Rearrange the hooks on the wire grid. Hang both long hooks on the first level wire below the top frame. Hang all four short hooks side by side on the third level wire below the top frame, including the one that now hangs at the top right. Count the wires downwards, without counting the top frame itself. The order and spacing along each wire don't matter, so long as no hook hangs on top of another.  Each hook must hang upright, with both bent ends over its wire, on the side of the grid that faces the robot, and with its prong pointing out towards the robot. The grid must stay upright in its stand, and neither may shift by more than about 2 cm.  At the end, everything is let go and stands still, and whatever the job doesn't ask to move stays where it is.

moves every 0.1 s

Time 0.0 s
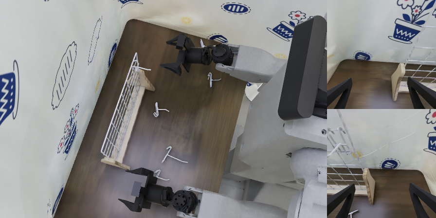C575 R499789380410538521524503597089e651775335 L466788263410538523524498597089e622776231

R498499499495502497460
R497497498490505495460 L499498501
R492490487486507493460 L499498501
R488482479484509492465e468508474 L499498501
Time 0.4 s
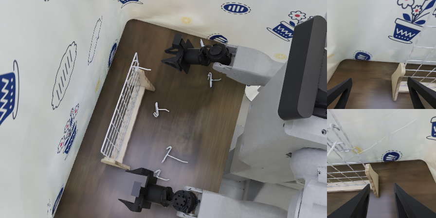C575 R498790377416551521532514594032e646776329 L466788263410538523524498597089e622776231

R486479468496505497482e484504491
R484478458510498502495
R492488467515496503500
R496494479514497503500
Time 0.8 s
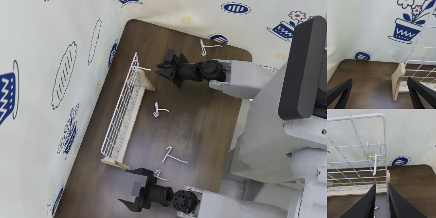C575 R492781361415546525530505595020e643777328 L466788263410538523524498597089e622776231

R495498490511498502500e506502526
R493499493508498502500e501503525
R494498497504498502500
R498497501
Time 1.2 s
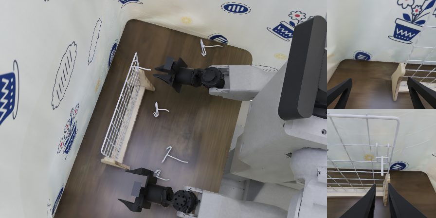C575 R491782359413542527528496596020e644778335 L466788263410538523524498597089e622776231

hold
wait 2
R495498502501501500500
R491498504
R485496504501501501500
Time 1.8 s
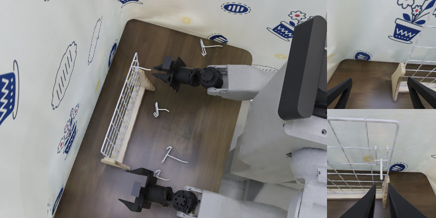C575 R489781360413541529529495595020e642779336 L466788263410538523524498597089e622776231

R482497505
R482498506
R483498505e482506509
R488498503e487504510
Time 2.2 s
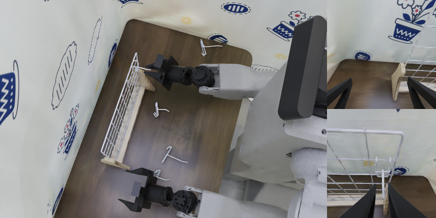C575 R482780361413540529530495595020e636781337 L466788263410538523524498597089e622776231

R491499504
R496500502501500500480
R499501501500500500480
R500500501500500500493
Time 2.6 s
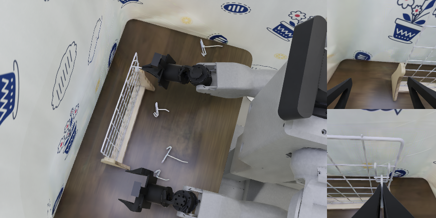C575 R481780362413540530530495595003e633782338 L466788263410538523524498597089e622776231

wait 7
R501496499
R501491499500500498498
R501487499499500497498
R501483499499501498498
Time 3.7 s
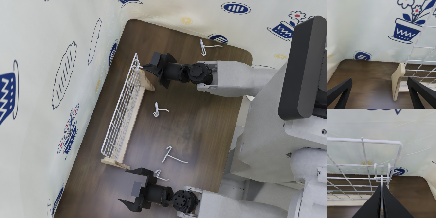C575 R482778362415543529530494595003e633782339 L466788263410538523524498597089e622776231

R503485498499501499498
R505490497499500498498e500500504
R512495495e508498505
R517496494500500498498
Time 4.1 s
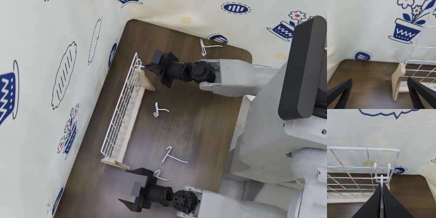C575 R484773361416545529530495595003e633782339 L466788263410538523524498597089e622776231

R519511495502499498498
R516526493503498498498
R509541497504497498498
R504551499503497499498e515496516
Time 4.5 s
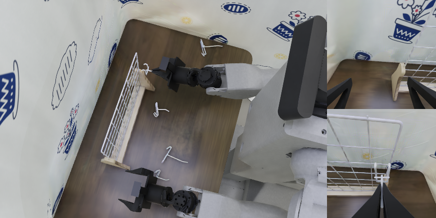C575 R489783360416545529528491595003e641780341 L466788263410538523524498597089e622776231

R499547499498498500498
R497540500495500500498
R492525500495501500498
R489513502496501501498
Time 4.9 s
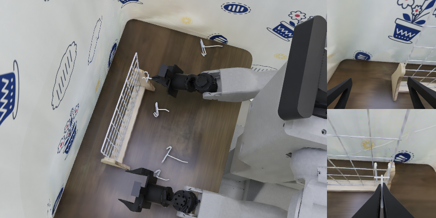C575 R488799359416548526527495596003e642779342 L466788263410538523524498597089e622776231

R491503501
R495498502
R498498500
R499498500
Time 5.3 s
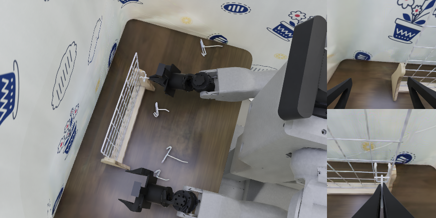C575 R486799360416547526528496596003e640780342 L466788263410538523524498597089e622776231

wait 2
R493497501
R487495503500501502498
R485495504
R486497504
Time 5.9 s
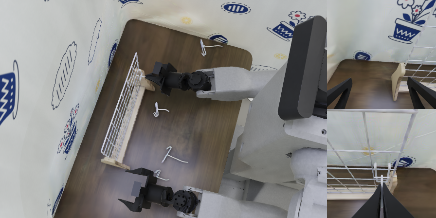C575 R482797361415545526528497596003e637781342 L466788263410538523524498597089e622776231

R491501503
R494502502
R497507501
R499511500
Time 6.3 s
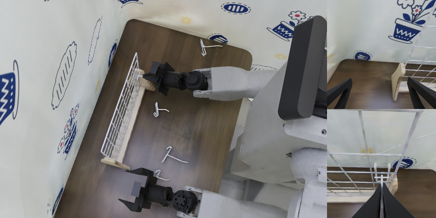C575 R480799361415545527528497596003e635781342 L466788263410538523524498597089e622776231

R500513500500500501498
R500513500500500502498
R500509500
R501505500
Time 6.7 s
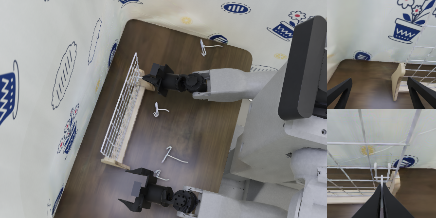C575 R480803361414543527529498596003e635781342 L466788263410538523524498597089e622776231

hold
hold
hold
R500500500500499500518
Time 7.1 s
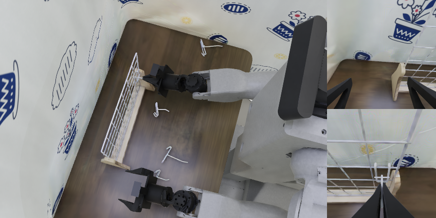C575 R480803361414544526528498596004e635781342 L466788263410538523524498597089e622776231

R500500500500499500518
R500500501501500500514
hold
hold
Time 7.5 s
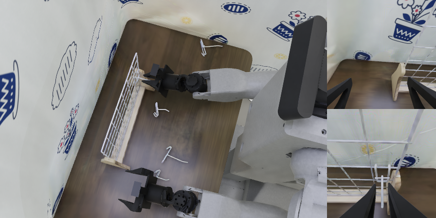C575 R480803361414544526528498596019e636781342 L466788263410538523524498597089e622776231

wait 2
R508500498
R516500495
R525502492
R530504492
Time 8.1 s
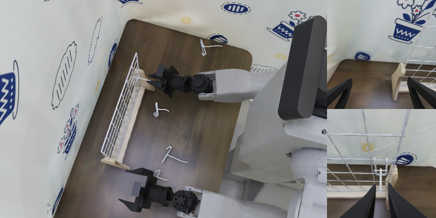C575 R486803360414543526528498596019e642779342 L466788263410538523524498597089e622776231

R532499494504501505500
R534495499509502512500
R535495501512502515511
R535497502513502516511
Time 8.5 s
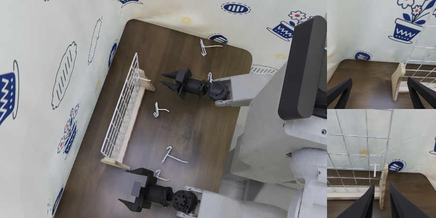C575 R498798360408521533532490594027e655774343 L466788263410538523524498597089e622776231

R533497501515501517506
R533498501516501517500
R532498501518500517500
R532499501520499518500
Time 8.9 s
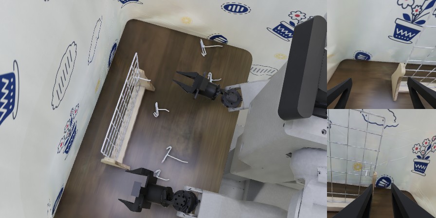C575 R510794361408485535538476589030e664769347 L466788263410538523524498597089e622776231

R529502499521497516500
R525505499521497514500
R519507499522496511500e499501492
R515508499522496508500e496503487
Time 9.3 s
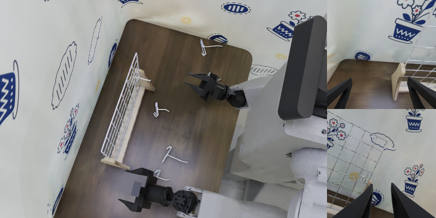C575 R520795360412458520539455580030e665768350 L466788263410538523524498597089e622776231

R512510499522497506500
R508512492523494504500
R503515496526493501500e492505509
R500514499528493500500e492504512
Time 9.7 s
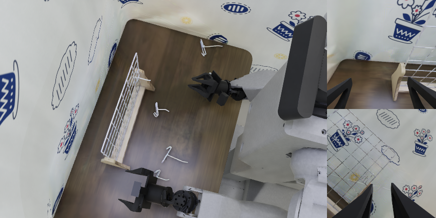C575 R523800357413451494535431563030e663769352 L466788263410538523524498597089e622776231

R497514499527494498500
R495516493527493495500
R494516496527493493500
R493516497528493493500
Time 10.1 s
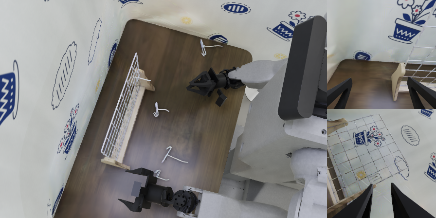C575 R522807354412466468523409534030e662769360 L466788263410538523524498597089e622776231

R492516496528494492500e500496522
R490513496527494491500e500496521
R490512497526495491500
R490512497526494491500
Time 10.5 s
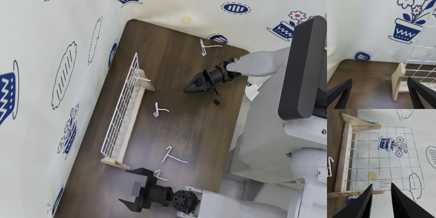C575 R519814353412495452508400497030e662767369 L466788263410538523524498597089e622776231

R490513497527495490500
R489512496527495490500
R488511494525495490500
R488512494525495489500
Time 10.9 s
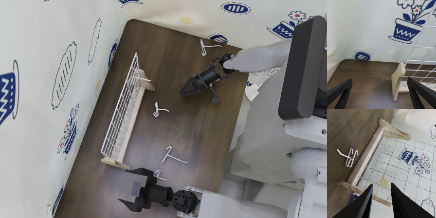C575 R515822351418529451492409459030e660766376 L466788263410538523524498597089e622776231

R486511496526495489500e486501520
R486510495525495489500e482503519
R485511496525495489500
R483511497526496490500
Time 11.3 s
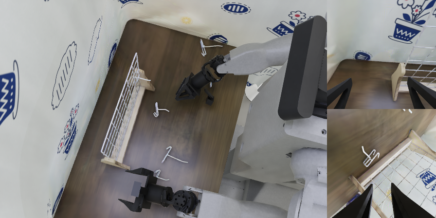C575 R511829350430561463481434427030e653768382 L466788263410538523524498597089e622776231

R482511495525496489500
R482511493524497489500
R479511493523497490500
R478513492523497489500e456517496
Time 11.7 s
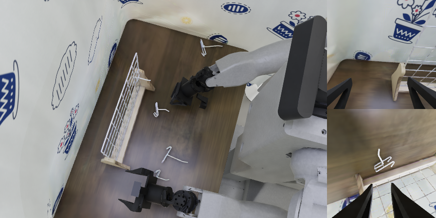C575 R506835348444582486476468408030e641774379 L466788263410538523524498597089e622776231

R478515493521498490500e453515500
R478516496521498490500
R478515499518498492500
R480513493514499494500e459508499
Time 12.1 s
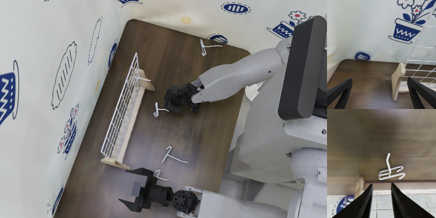C575 R500843347457590510477499403030e626779377 L466788263410538523524498597089e622776231

R487513492509499495500e465502509
R488512499507499497500
R489505510505501500500
R495501504e493499504
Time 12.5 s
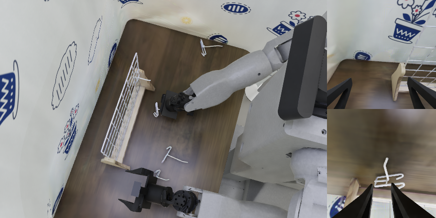C575 R497847346461590517478508403030e617780378 L466788263410538523524498597089e622776231

Re497499504
hold
hold
hold
hold
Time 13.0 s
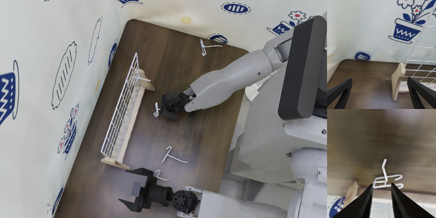C575 R497848345461591516478508403030e617780379 L466788263410538523524498597089e622776231

hold
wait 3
R500503499
R499506499
R499506499
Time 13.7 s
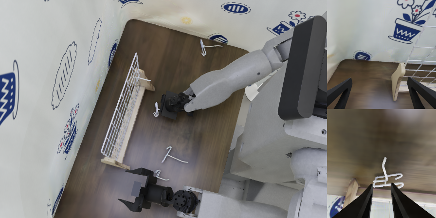C575 R496848346460590517477508403030e616780379 L466788263410538523524498597089e622776231

R500507499e491497511
R499507498e490496513
R498505502
R496505507
